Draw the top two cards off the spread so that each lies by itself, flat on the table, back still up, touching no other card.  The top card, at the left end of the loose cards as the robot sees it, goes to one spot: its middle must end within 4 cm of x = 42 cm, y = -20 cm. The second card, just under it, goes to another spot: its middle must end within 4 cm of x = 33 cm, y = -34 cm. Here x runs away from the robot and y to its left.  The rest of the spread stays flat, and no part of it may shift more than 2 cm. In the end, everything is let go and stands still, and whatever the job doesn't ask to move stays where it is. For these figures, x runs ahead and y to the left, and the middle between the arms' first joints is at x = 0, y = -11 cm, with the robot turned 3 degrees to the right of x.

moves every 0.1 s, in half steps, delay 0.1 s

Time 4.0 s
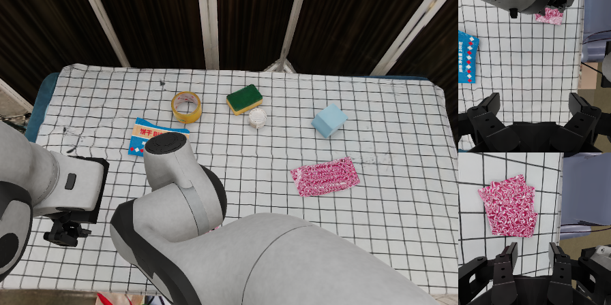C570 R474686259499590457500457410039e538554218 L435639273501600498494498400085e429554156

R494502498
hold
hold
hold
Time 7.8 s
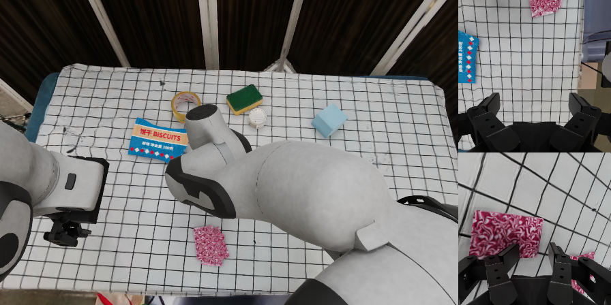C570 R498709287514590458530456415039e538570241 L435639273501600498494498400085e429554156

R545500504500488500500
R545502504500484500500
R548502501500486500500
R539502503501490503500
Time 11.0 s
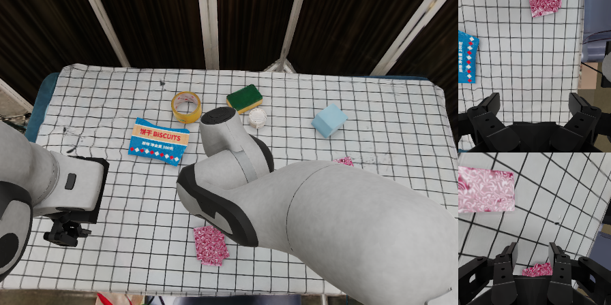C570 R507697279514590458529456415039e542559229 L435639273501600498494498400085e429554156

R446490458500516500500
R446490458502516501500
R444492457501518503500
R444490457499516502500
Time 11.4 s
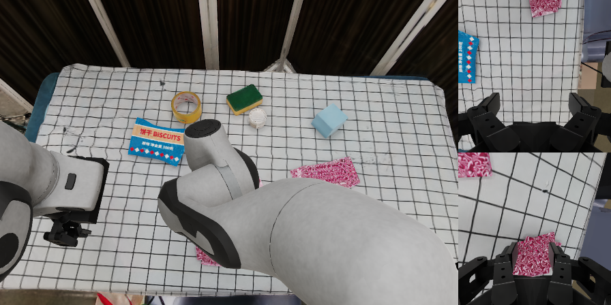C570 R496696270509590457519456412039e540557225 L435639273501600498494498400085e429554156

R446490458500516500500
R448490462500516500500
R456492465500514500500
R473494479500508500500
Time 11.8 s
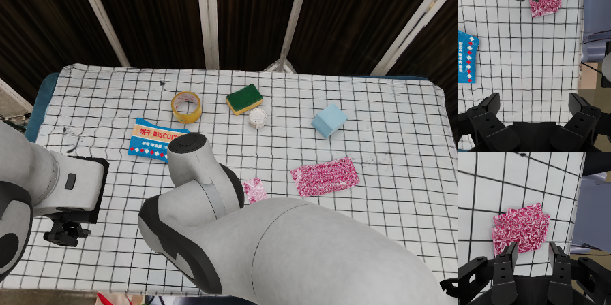C570 R485694262504590457508456410039e538556222 L435639273501600498494498400085e429554156

R479496485500506500500
R477496484499508502500
R474494482499506502500
R480494484500506500500
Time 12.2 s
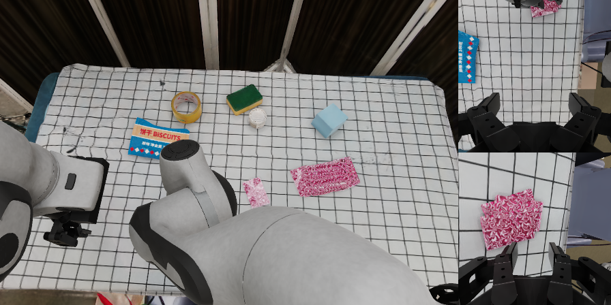C570 R480694258502590456504456410039e537556221 L435639273501600498494498400085e429554156

R486494488
R491496492
R488496492500504500500
R487496491
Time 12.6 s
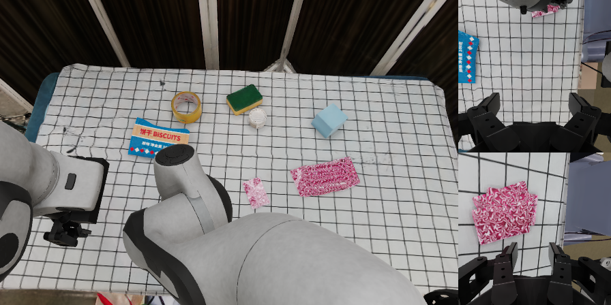C570 R478694256501590456502456410039e537555220 L435639273501600498494498400085e429554156

R486496488499504502500
R488496489
R493496495
R497496498
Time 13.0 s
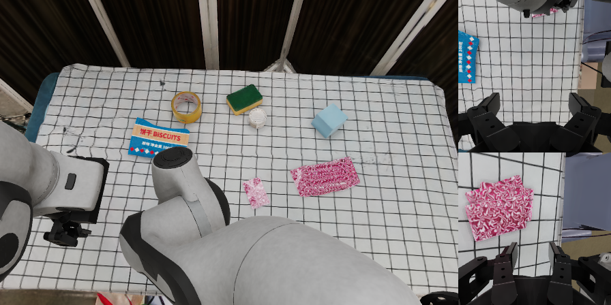C570 R476694255500590456500456410039e536555219 L435639273501600498494498400085e429554156

R497496498
R497496498
R497496498
R497496498
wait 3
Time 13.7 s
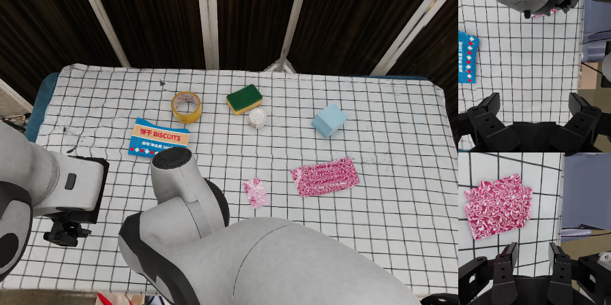C570 R475693254499590456500456410039e536555220 L435639273501600498494498400085e429554156

hold
R511520502
R521542505
R524558507
R519556508
R507538505
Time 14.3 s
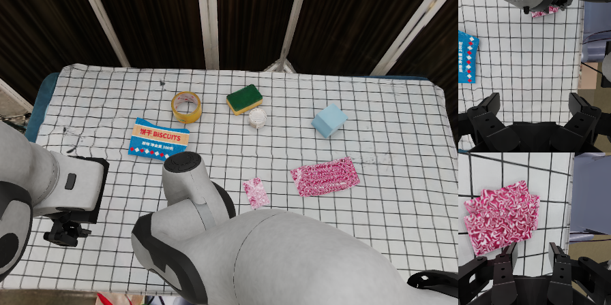C570 R479701255499590455499455410039e536558224 L435639273501600498494498400085e429554156

R502530504
R501524503
R501524503
R492516509
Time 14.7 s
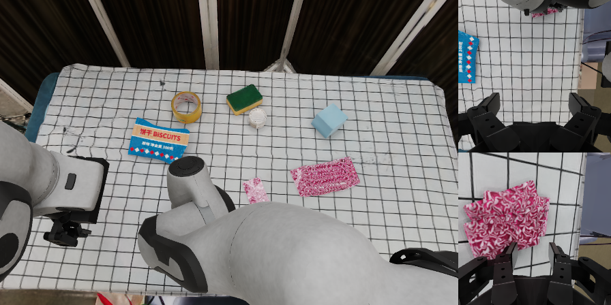C570 R480707255499590456499456410039e534561228 L435639273501600498494498400085e429554156

R485514514
R473510525
R467506533
R464504548
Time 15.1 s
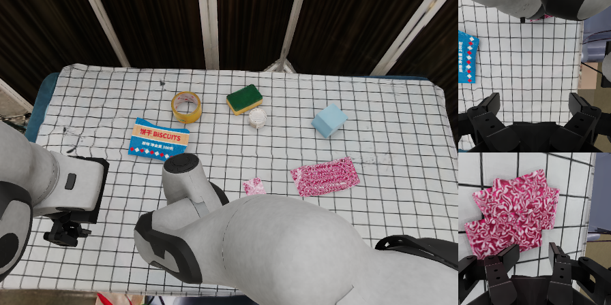C570 R477709257499590456500456410039e533563230 L435639273501600498494498400085e429554156

R465504558
R476506566501494498500
R488506567501488498500
R505506567499484497500
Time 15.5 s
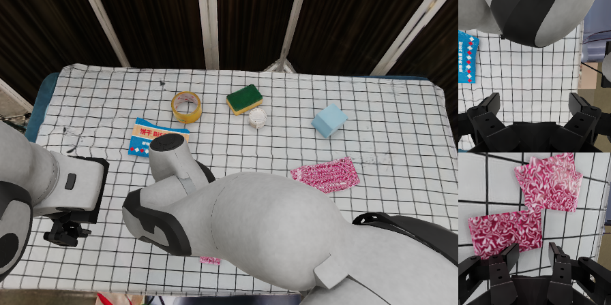C570 R469708270500590456502456410039e530569236 L435639273501600498494498400085e429554156

R516506569498482499500
R535506563500480500500
R547506552500480500500
R563506536501480498500
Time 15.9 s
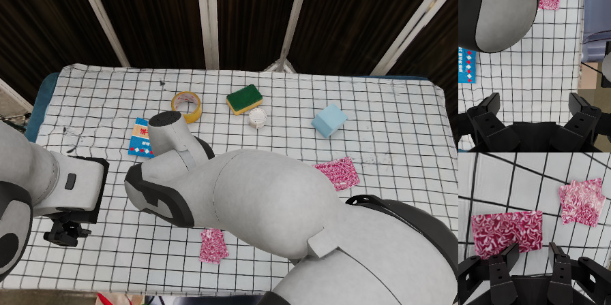C570 R474708283506590457514456411039e530573241 L435639273501600498494498400085e429554156

R567506526500478500500
R543506512500486500500
R547504498501488498500
R557502491501482498500
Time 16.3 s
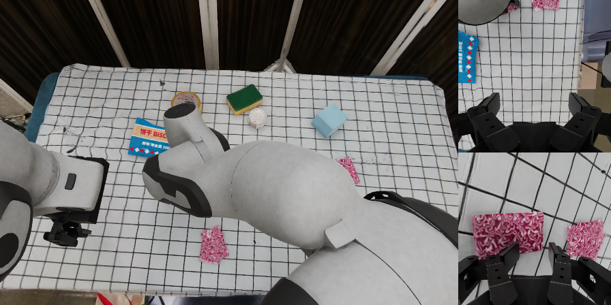C570 R484709287511590457524456413039e532573242 L435639273501600498494498400085e429554156

R549502492501488498500
R545504484500492500500
R549506471500486500500
R542506473500490500500
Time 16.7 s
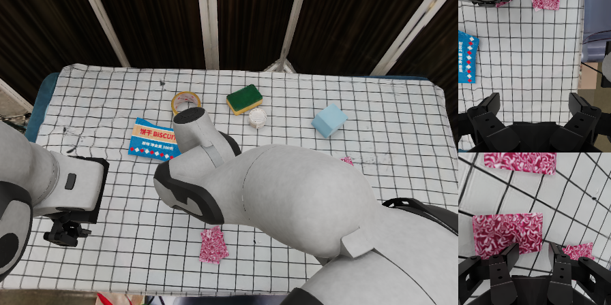C570 R495708284516590459533456417039e535569240 L435639273501600498494498400085e429554156

R536504472
R537502460502498501500
R545504438
R541504436
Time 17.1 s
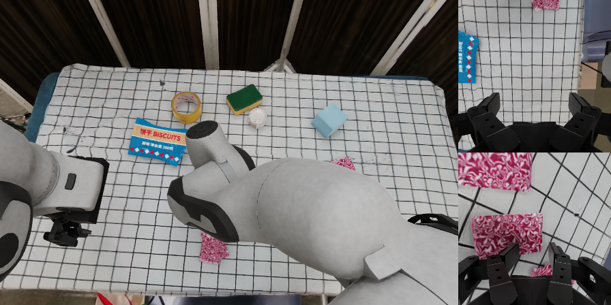C570 R503709276518590459536456418039e538564235 L435639273501600498494498400085e429554156

R535504442
R537504443
R543504444
R545502448
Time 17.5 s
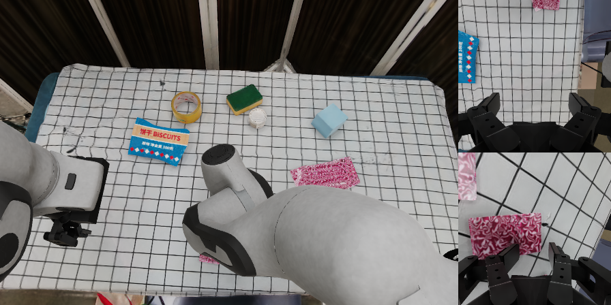C570 R511709263518590460536456418039e541559228 L435639273501600498494498400085e429554156

R554502464
R563502475
R571502492
R573504504
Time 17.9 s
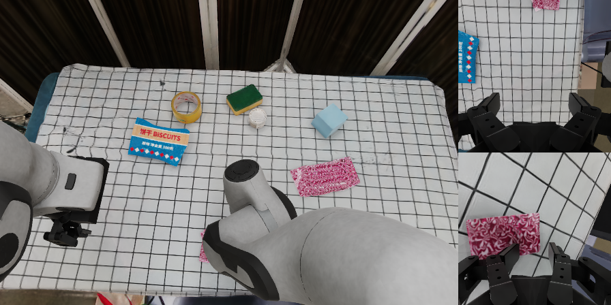C570 R523709256517590460536456417039e545555222 L435639273501600498494498400085e429554156

R570502511
R569502516
R565502518
R557504520
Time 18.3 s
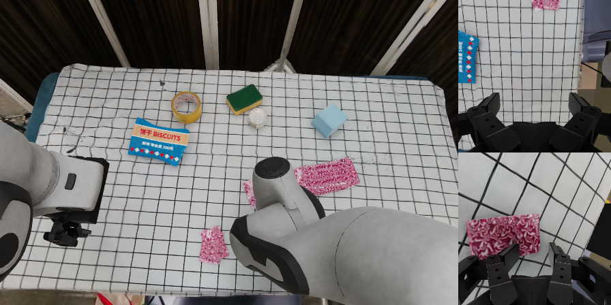C570 R538708258517590460536456417039e549554221 L435639273501600498494498400085e429554156

R540504515
R531504514
R527504514
R527504514
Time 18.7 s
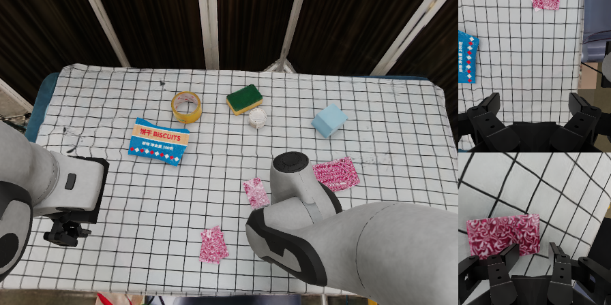C570 R546708261517590460536457417039e551554222 L435639273501600498494498400085e429554156

R522504510
R516504509
R515504506
R517504507
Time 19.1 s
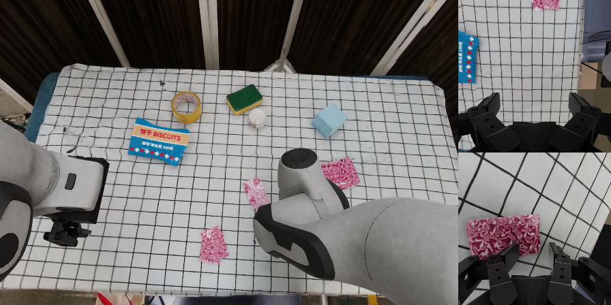C570 R549708263517590460536457417039e552554222 L435639273501600498494498400085e429554156

R517504507
R514504507
R510504507
R507504505
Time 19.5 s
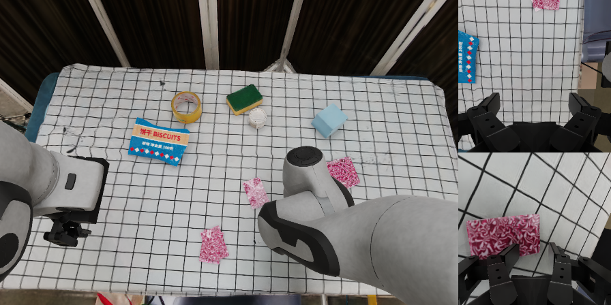C570 R552708264517590460536457417039e553554223 L435639273501600498494498400085e429554156

R503504502
R503504499
R503504499
R502504501
hold
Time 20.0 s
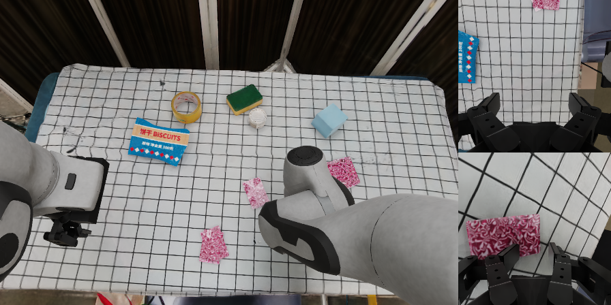C570 R553709264517590460536456417039e553555223 L435639273501600498494498400085e429554156

hold
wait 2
R500486500503502499500
R500474500504504501500
R498446499511510502500
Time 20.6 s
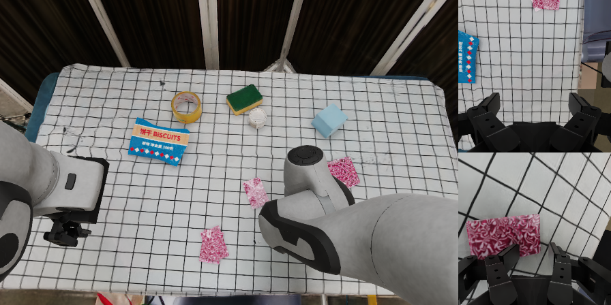C570 R553708265517591461535457417039e553554221 L435639273501600498494498400085e429554156

R496428499514514505500
R483408508521518505540
R467400516523520506540
R451400525523522506540
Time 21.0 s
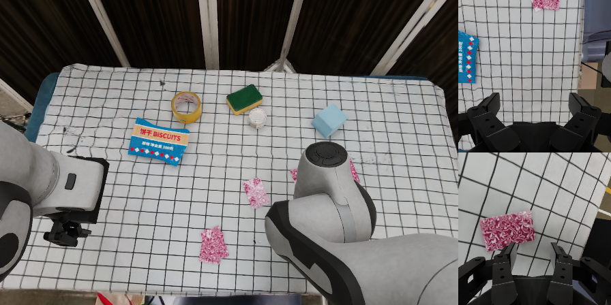C570 R551692268510595472526470408047e554548204 L435639273501600498494498400085e429554156

R445406530521524505534
R445412535523522506525
R445414535523522506517
R453424526518518505509
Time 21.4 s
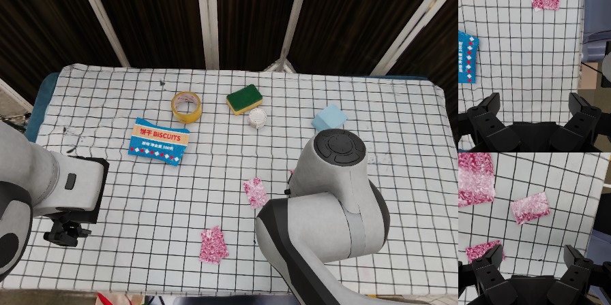C570 R540672276503599489510489401080e554546185 L435639273501600498494498400085e429554156

R461436522515514503500
R473458515509512504500
R479472510506508502500
R490488500
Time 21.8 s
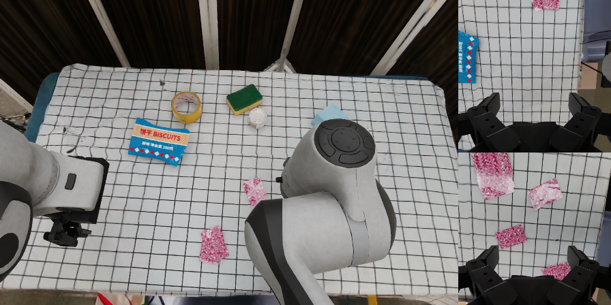C570 R533661281500600499500499400085e554546176 L435639273501600498494498400085e429554156

R494494498
R501498496
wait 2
R499498497
hold
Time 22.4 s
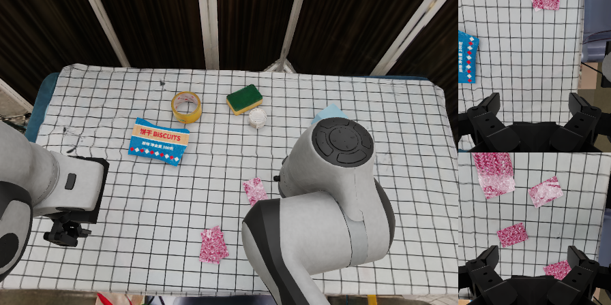C570 R533660281500600500500500400085e554546175 L435639273501600498494498400085e429554156

hold
hold
hold
hold
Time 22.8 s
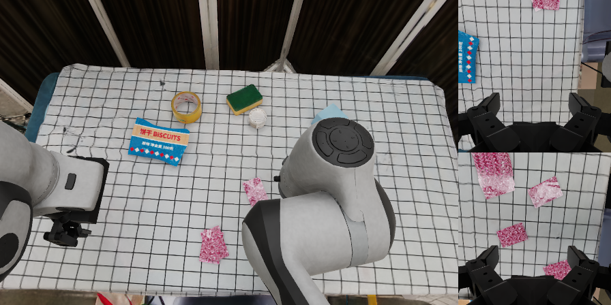C570 R533660281500600500499500400085e554546175 L435639273501600498494498400085e429554156

hold
hold
hold
hold
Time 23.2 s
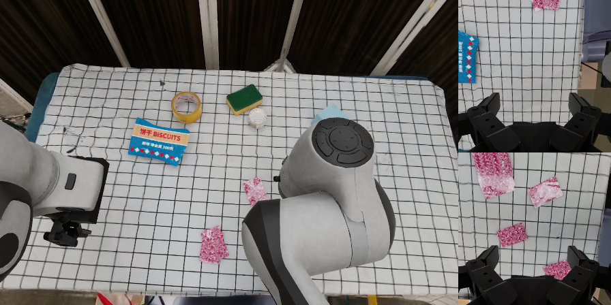C570 R533660281500600500499500400085e554546175 L435639273501600498494498400085e429554156

hold
hold
hold
hold
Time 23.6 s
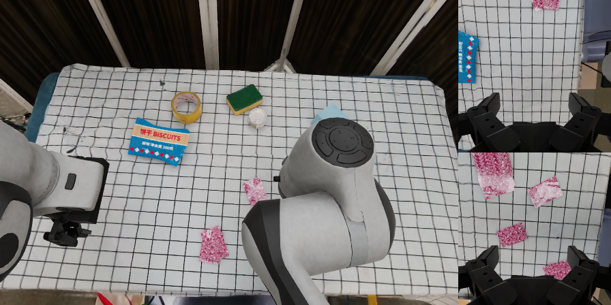C570 R532660281500600500499500400085e554546175 L435639273501600498494498400085e429554156

done
